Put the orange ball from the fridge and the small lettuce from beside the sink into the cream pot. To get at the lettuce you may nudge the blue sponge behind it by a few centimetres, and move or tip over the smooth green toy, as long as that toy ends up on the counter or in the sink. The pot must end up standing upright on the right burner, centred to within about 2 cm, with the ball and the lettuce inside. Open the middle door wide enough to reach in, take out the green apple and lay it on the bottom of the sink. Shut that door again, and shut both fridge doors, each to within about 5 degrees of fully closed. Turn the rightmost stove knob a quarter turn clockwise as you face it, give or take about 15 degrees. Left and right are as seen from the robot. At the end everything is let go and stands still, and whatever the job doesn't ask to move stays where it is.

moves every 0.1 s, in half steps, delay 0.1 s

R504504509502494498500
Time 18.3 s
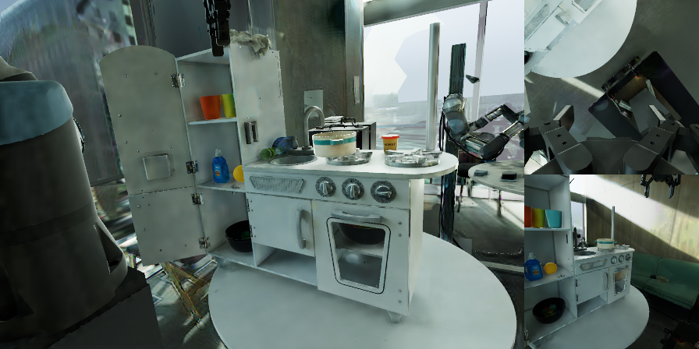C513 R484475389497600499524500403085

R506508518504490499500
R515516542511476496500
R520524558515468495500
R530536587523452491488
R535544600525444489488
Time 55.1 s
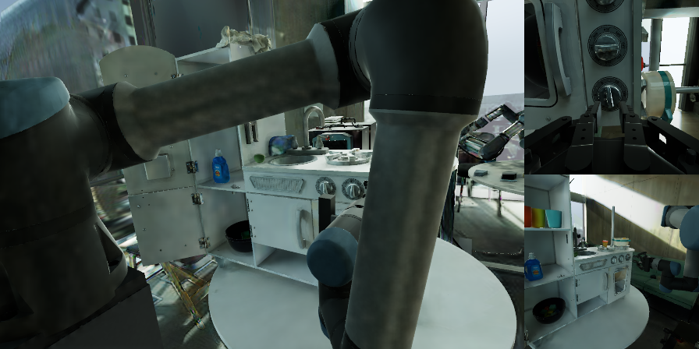C513 R562559410556500583503400498024

hold
hold
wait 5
R503500507495500493500
R505500513493500486500
R511500523484500478500
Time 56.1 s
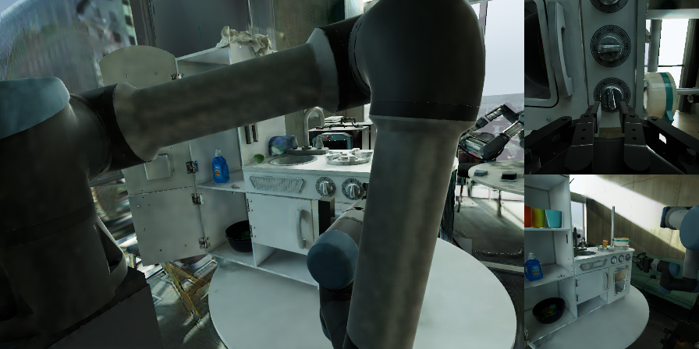C513 R562559411557500582500400500024

R514502530481500473500
R516504530484500480500
R516502528492500488500
R513502517503500505495
R508500510509500512495
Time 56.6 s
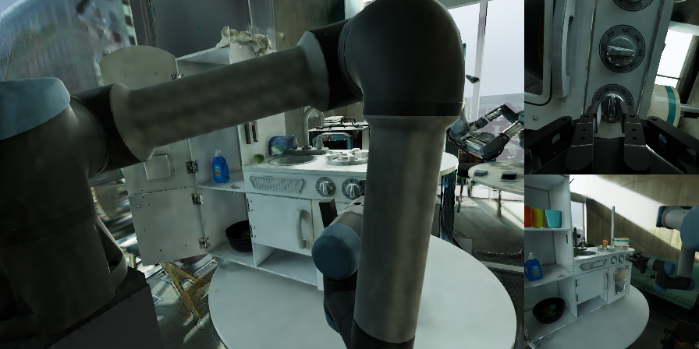C513 R566559417557500582488401509023

R502500502522500532488
R500500502529500544493
R500500500540500558494
R502502500545500564500
R500500500500500500500
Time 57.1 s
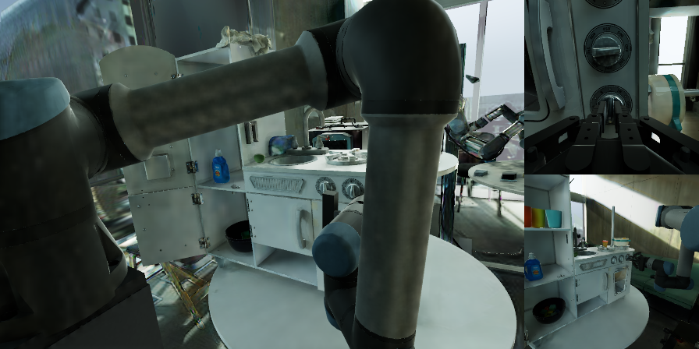C513 R565558417557500582509401494012

R500500500500500500500
R498500500484500478500
R500500498505500507500
hold
hold
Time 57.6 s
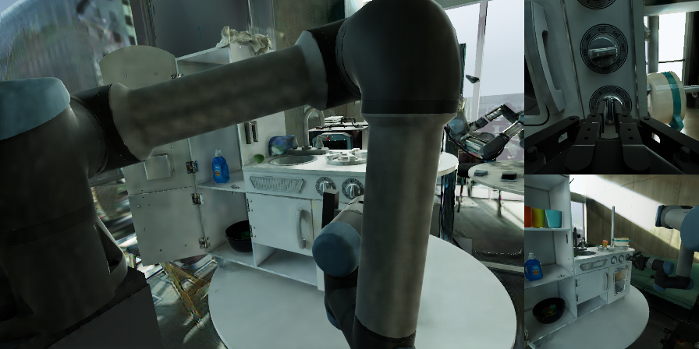C513 R565558418557500582509401494012

hold
hold
R502502498505500507500
R502502498511500515500
R502502498523500532500
R502502498531500544500
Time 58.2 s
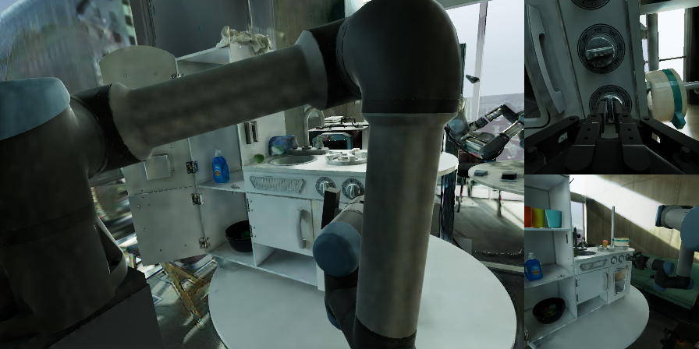C513 R566558418556500583517402488012

R502502498540500560500
R502504498543500565500
R500502498548500570500
R500502500548500570500
R500502500549500573500
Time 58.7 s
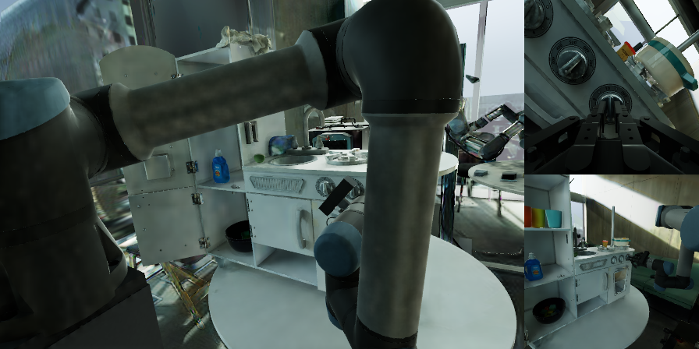C513 R566558418556500583561433458012

R500502500549500573500
R498502500547500566500
R498502500542500561500
R498502500529500544500
R498502500520500531500
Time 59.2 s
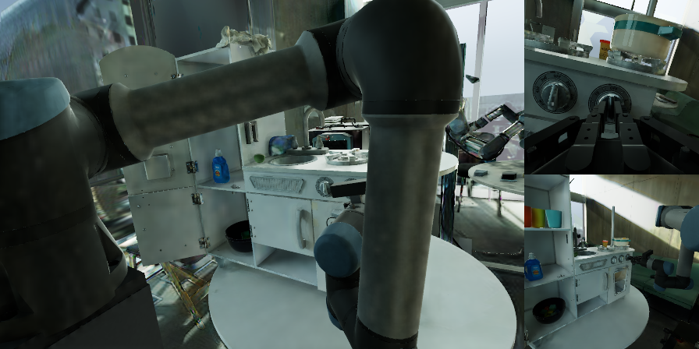C513 R566558417557500582582487444012

R498502502509500514512
R498502502503500507512
R498502500500498500511
hold
hold
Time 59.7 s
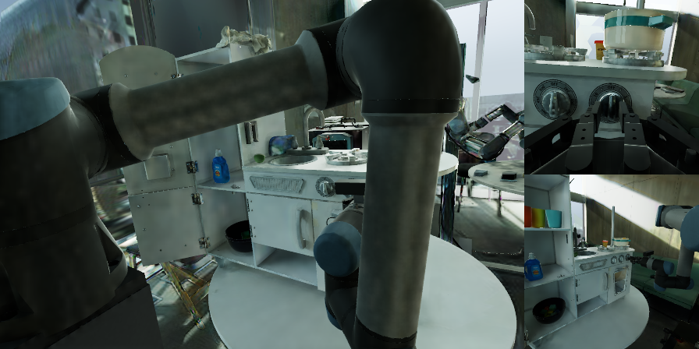C513 R566558417556500583583494444024

hold
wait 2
R492500490498500498500
R483500478497502497500
R467506466495498495500
R457512464493494496500
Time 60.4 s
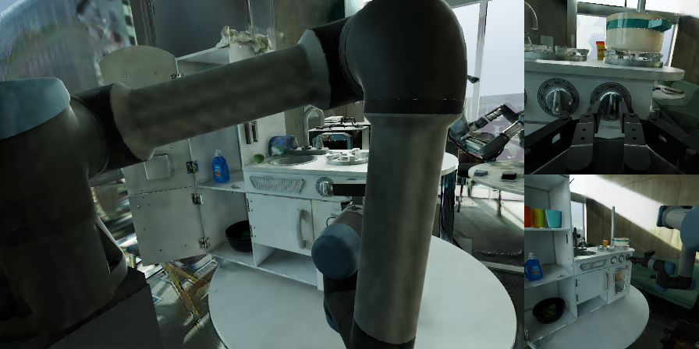C513 R563559414556500583582492444024

R441528489487480501500
R431538515484470507500
R413556540480454514510
R401566547480448516510
R399566549478448517510
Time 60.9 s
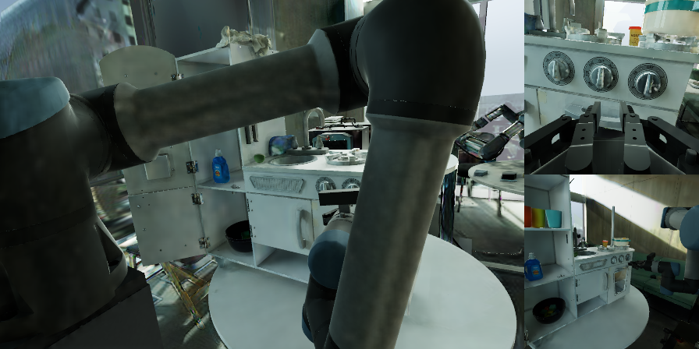C513 R546569418532515594595492469033

R405558546480452514500
R414554546481454512500
R417554551482454508500
R427550557481460504500
R439546560482466500500
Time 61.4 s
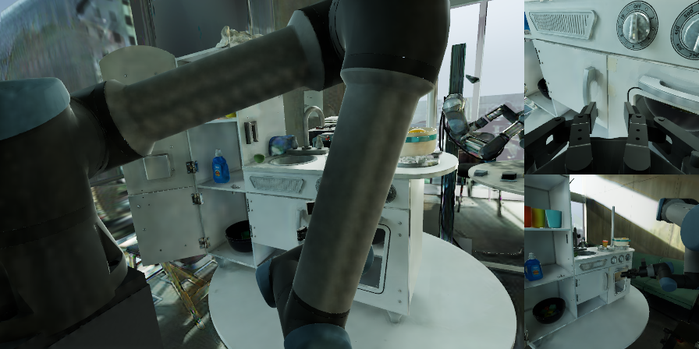C513 R526582429495531595600500506034

R458534548486476499500
R474522535492482498500
R490508516497492497500
R498502508
hold
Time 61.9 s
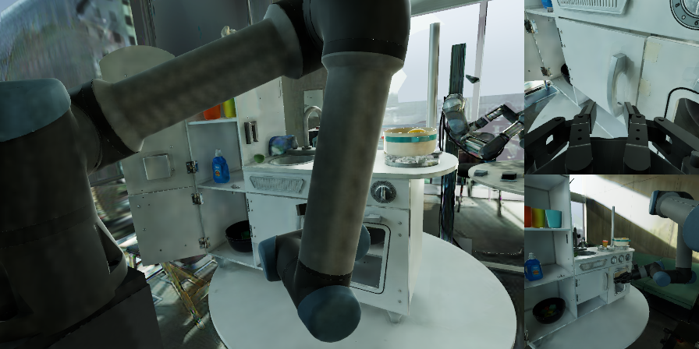C513 R520588436483538591598500518034

hold
hold
R499502514
R496508526
R491516539
R488520542
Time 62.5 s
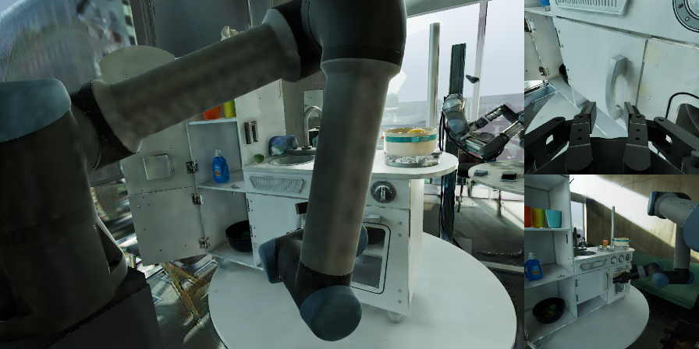C513 R519589440484538591598499518034

R487520546
R486520544
R484516533
R483510523
R482506508
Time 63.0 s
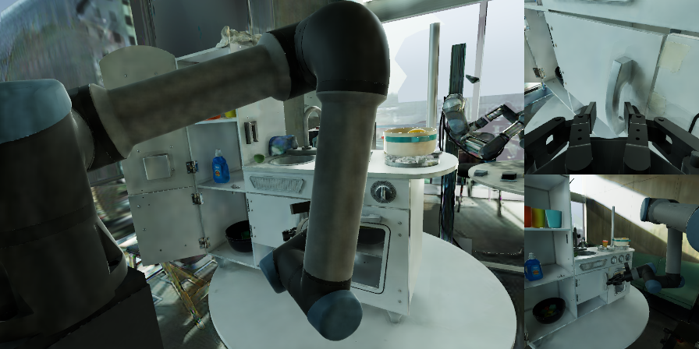C513 R517592449484538591598499518034

R480504499500502502500
R466504478496508501500
R453504463494512501500
R437506451490518500500
R431506450490524500500
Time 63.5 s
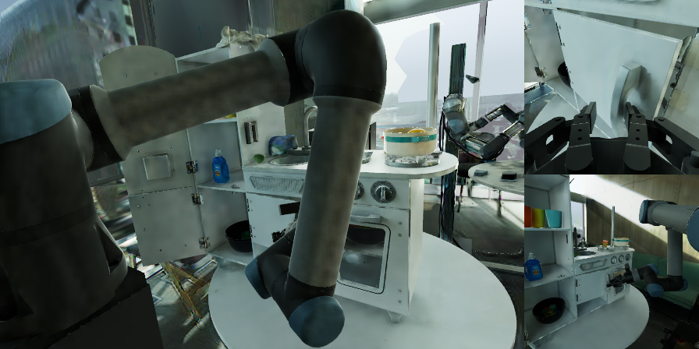C513 R509592444489541591599499512034

R424504454489536502500
R421504459491544502500
R415504468491550504500
R414504474491550504500
R412504482491550504500
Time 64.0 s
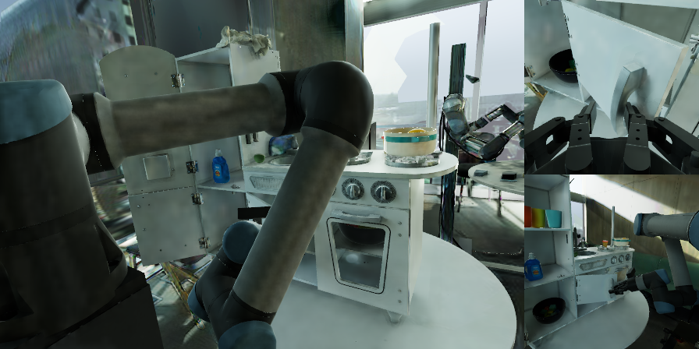C513 R491592435520548586598499478034

R411504486491548504500
R411504494490548506500
R410502500490548506500
R412502509492550506500
R413500515492550506500
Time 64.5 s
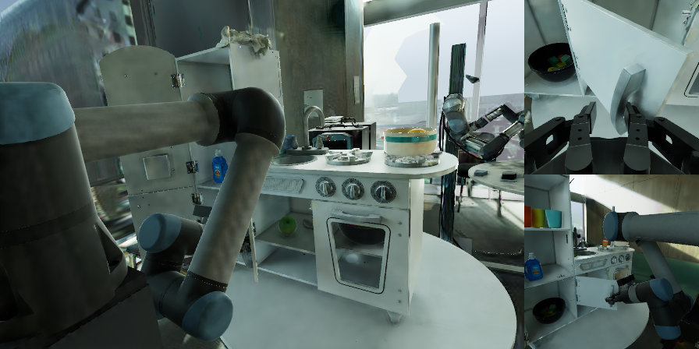C513 R471592435548555568582500442034

R421500521494546507500
R426496526495544505500
R448498521497532503500
R463496518499524504500
R486500509500510502500
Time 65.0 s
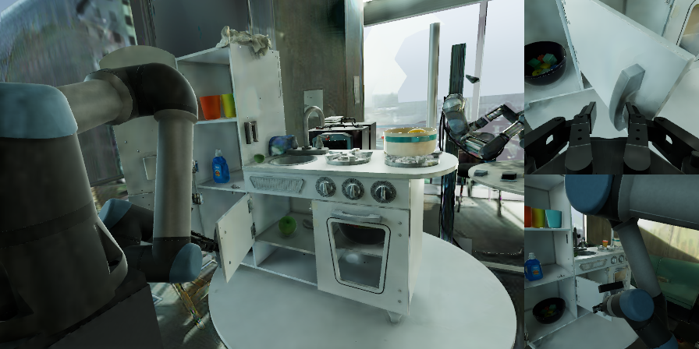C513 R457593439564560549561500421034

R495498505
hold
hold
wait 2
R492494490
R484488482
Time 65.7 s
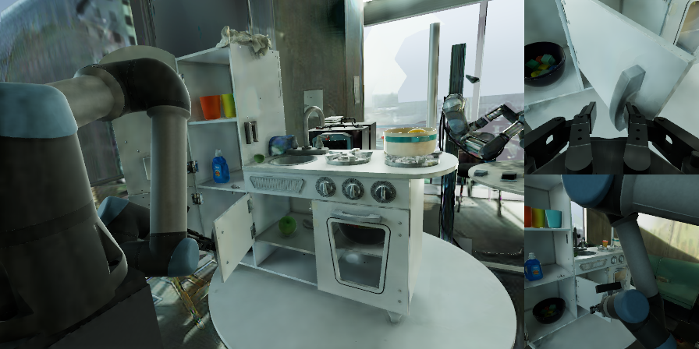C513 R456592439565560547559500419034

R476472472500498502500
R474460470497498503500
R484430472494492509500
R495408476489490514500
R505390477486484517500
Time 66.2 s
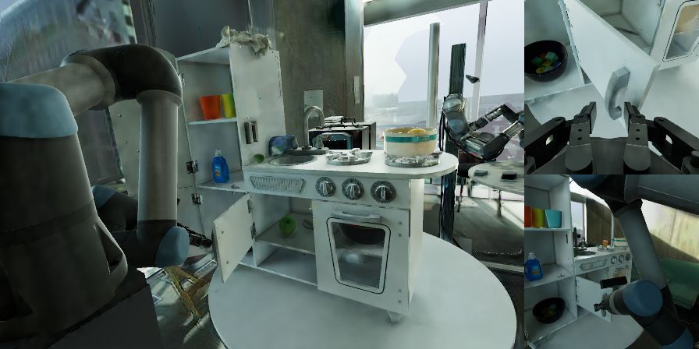C513 R452578432558566547563500423034

R510388476486484517500
R532414478491480512500
R551440483496480507500
R587478485504474499509
R610492486510470494509
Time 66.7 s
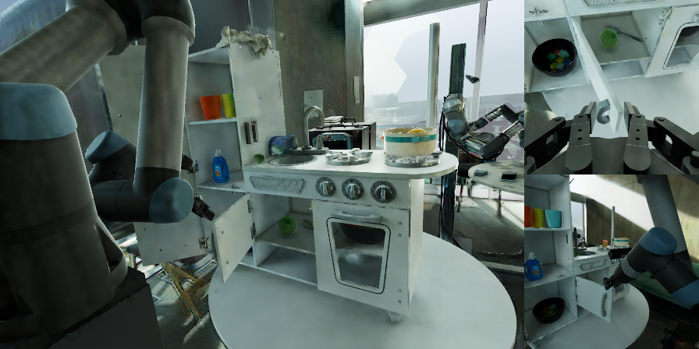C513 R460563428546572552574501433035

R631512493513466489516
R631518499515464487508
R616542524520468486517
R600562547525470487510
R577584577528476486520
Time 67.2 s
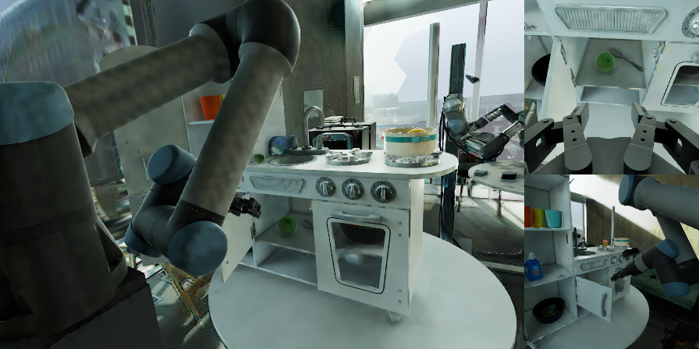C513 R488570432536559572589501454060

R566592587530480486511
R554594598530482486524
R553592600529484490514
R543576600520488492513
R533562598513492497500
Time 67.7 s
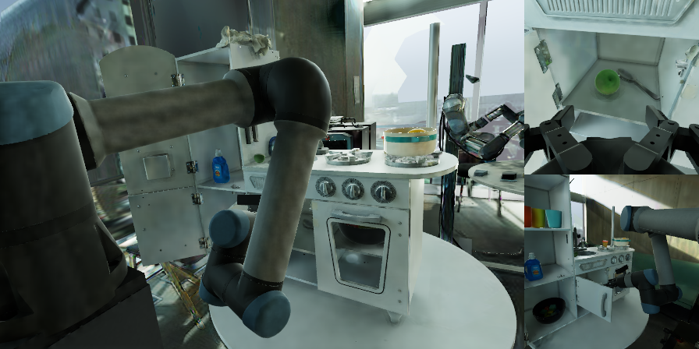C513 R502590454530537588595500467085

R518540574505496497500
R511528552504498499500
R501514521
R498508508
R496504499
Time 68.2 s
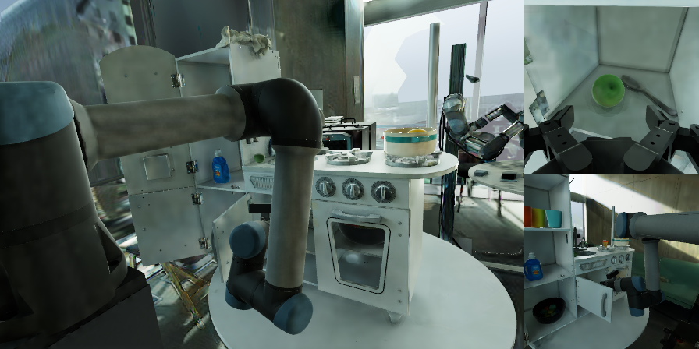C513 R505595465529533590595500469085

R498504500
R498504500
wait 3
R503506513
R508510528
R514516548
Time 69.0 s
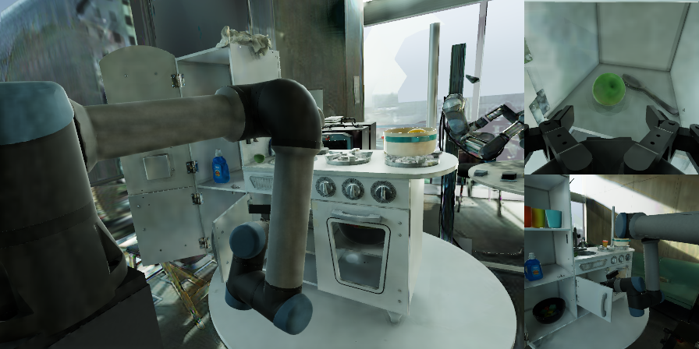C513 R506596467529534590595500469085

R517520559502500500500
R519522568
R519522568502502498500
R519522568
R518522566502502498500
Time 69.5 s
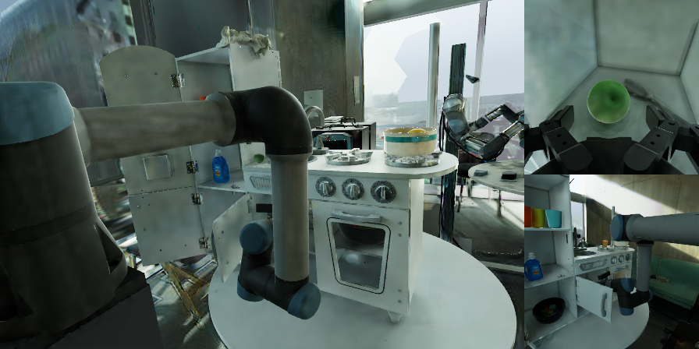C513 R510601481530532590595500468085

R516518557
R512516546504502499500
R505508524502502500460
R502504511502500500460
R500500500500500500460
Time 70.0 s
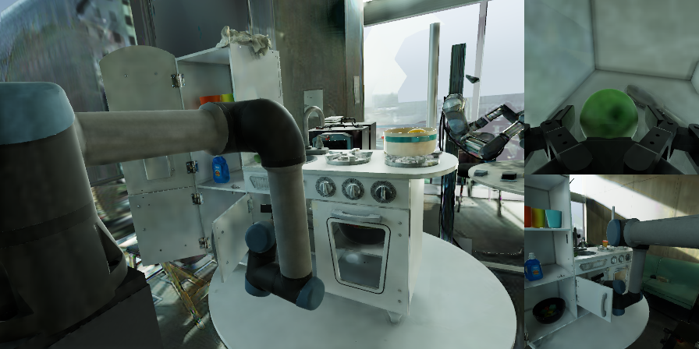C513 R512604490531531590595500468068

R502498502500500500460
R500498500500500500460
R500500500500500500460
R500500500500500500460
hold
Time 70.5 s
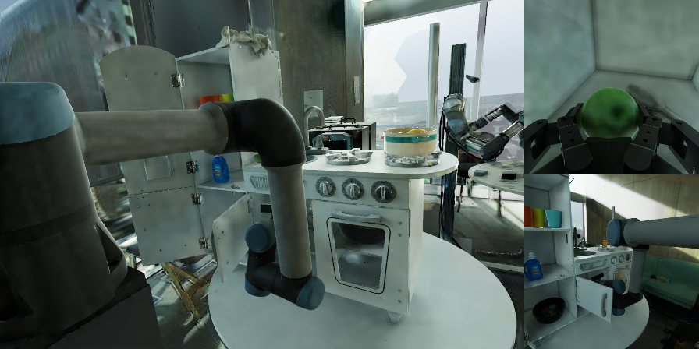C513 R512604490531531590595500468060

hold
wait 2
R499486494
R496472489
R488466462
R482468443498500500490
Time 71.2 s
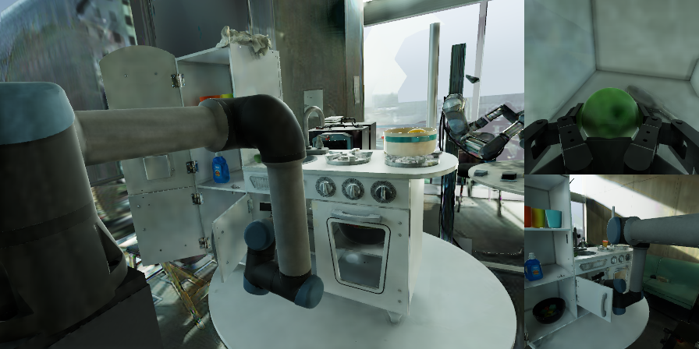C513 R511601488530531590595501468060

R471474403
R463476383496500499490
R458476367496500501490
R460474370494500501490
R469452391489500504490
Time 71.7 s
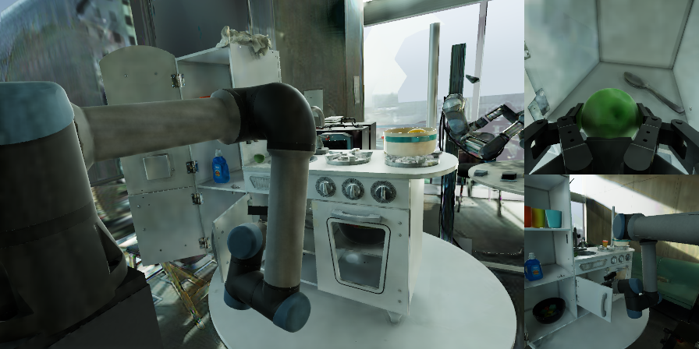C513 R502597461530535589595501468060

R477434411483498504490
R491396442476498507490
R499376459470498507490
R506356475467498509490
R508356475465496509490
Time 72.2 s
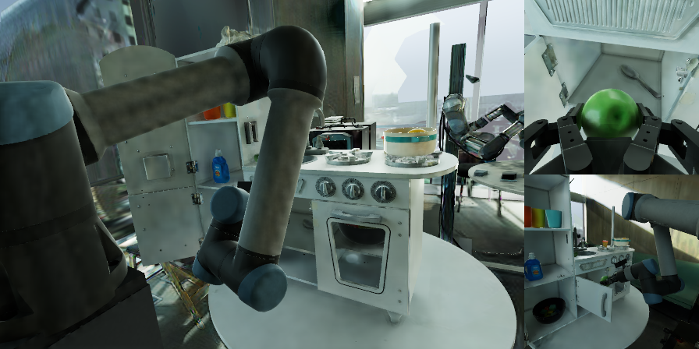C513 R499572446525557578595501469060

R509364488465498510490
R513372499465500509490
R516382518465502510490
R518388529467500509490
R523394550465502510490
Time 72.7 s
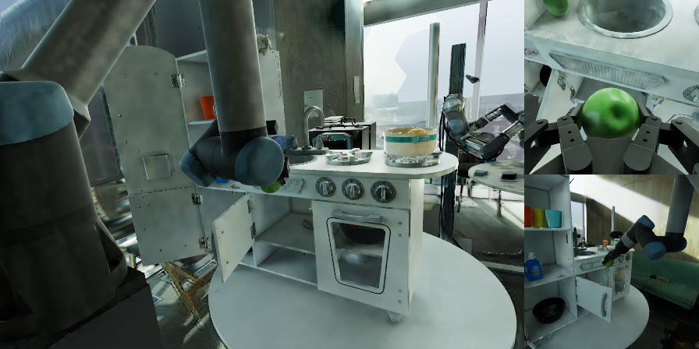C513 R502547448519577561595501469060

R525398561465504510490
R536406584460504512490
R542416596460504512490
R553446617465502510490
R559474626469502509490
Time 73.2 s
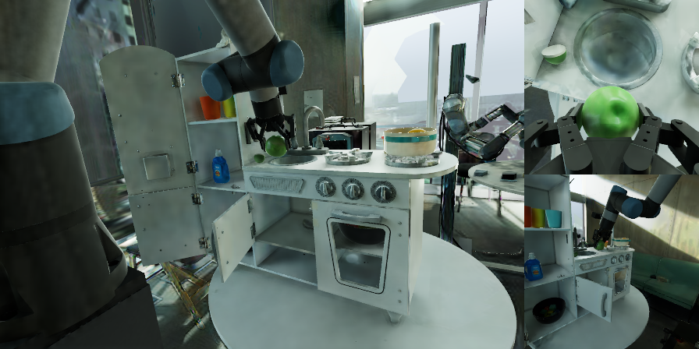C513 R510528466512594533594500466060

R557514620476500507490
R551532608480500506490
R535560572489498504490
R524572548493498503490
R508578518
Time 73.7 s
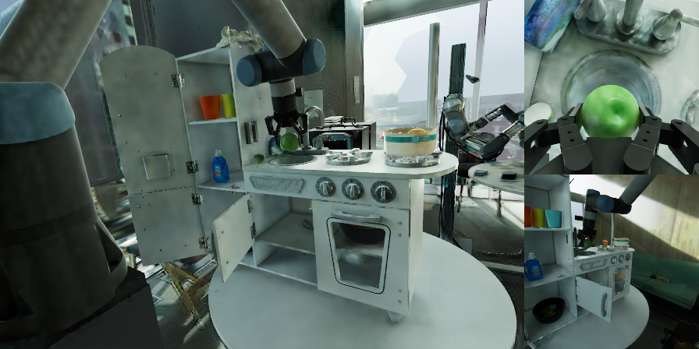C513 R520537486507598520594500467060

R505572513
R503560505
R501550504
R500540502
R500536502
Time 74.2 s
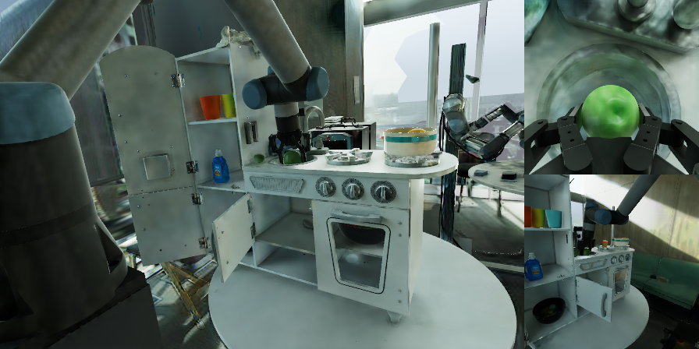C513 R521550488507598520594500467060

R500524500500500500514
R498512500500500500512
R498504500500500500512
R500502502500500500507
hold
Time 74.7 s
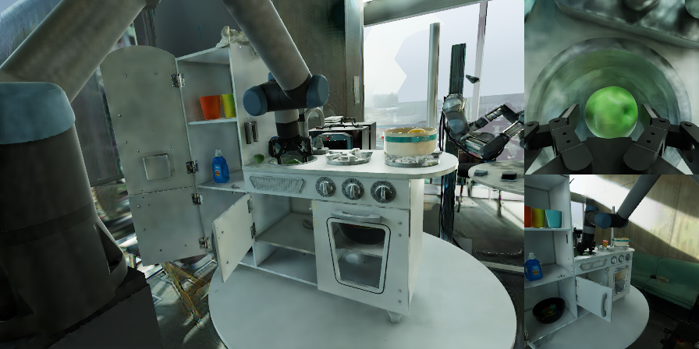C513 R521553488507598519594500467072

hold
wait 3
R498484500
R498470498
R497434495
R495408493
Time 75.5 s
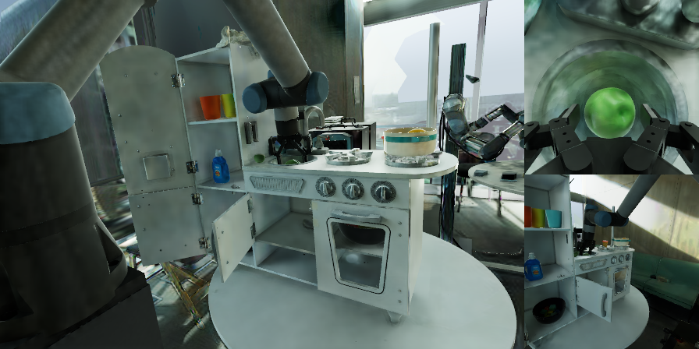C513 R520549488507598519594500467072

R485388484502504498500
R479388477503506497500
R454414457507514495487
R436440440510518494487
R409470420516526491474
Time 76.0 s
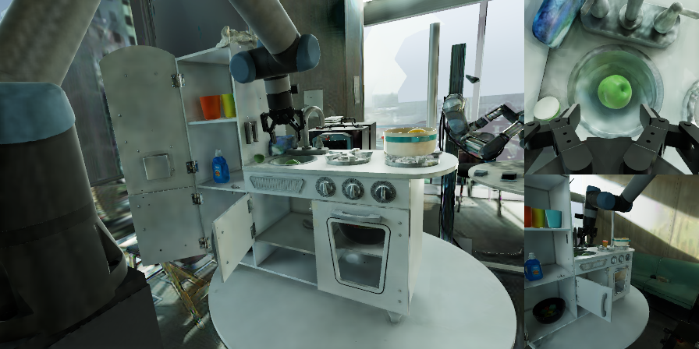C513 R513529480510597522592499460059

R400482409517530489486
R390494405519534490474
R390498407517534489487
R386520423517536487478
R384538435515538487490
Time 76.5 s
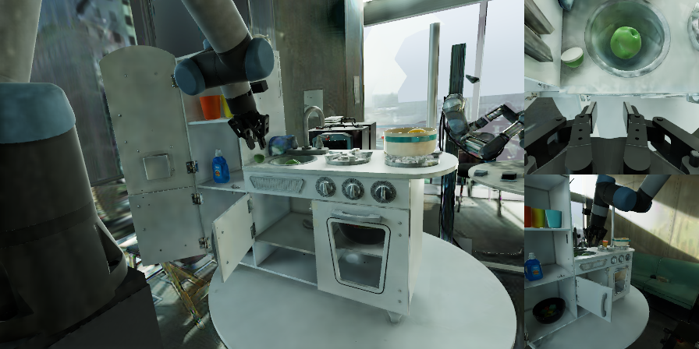C513 R486530459527591530576499435027

R384566459515540487485
R387582472513540487494
R393596484511540486487
R395598482509540486492
R417606485509530490493
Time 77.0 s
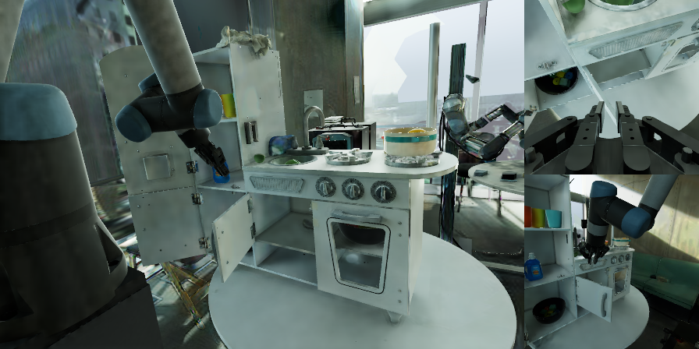C513 R463548453544585528554499416009

R439612490506522493500
R473610494503510497500
R490602498
R522570486500500498500
R540544478503500497500
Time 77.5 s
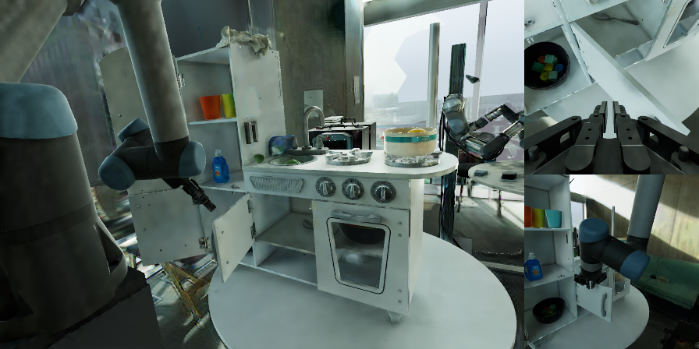C513 R456571451550583526546500411009

R571514467504494493500
R588506463504488493500
R604500468504480491500
R605500479506476493500
R606502493506472491500
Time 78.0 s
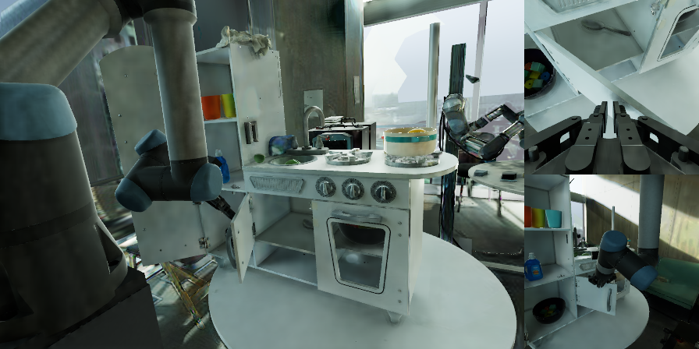C513 R475573445551579535556500417009

R606500504504470493500
R602502519504470493500
R602500529506470493500
R592500539508472494500
R581500541508474494500
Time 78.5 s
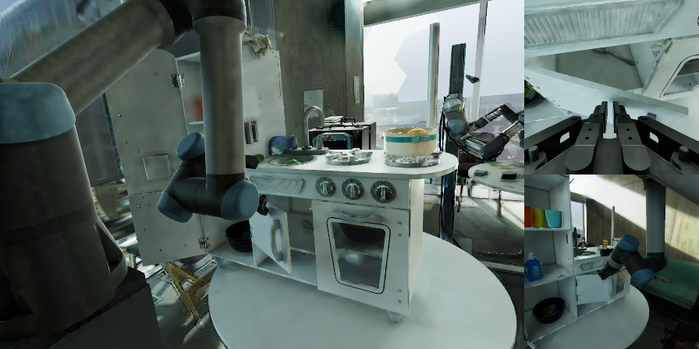C513 R498573449545574550574500432009

R559500538505480495500
R546500533503486497500
R530500523502490498500
R525500518502492498500
R514500509
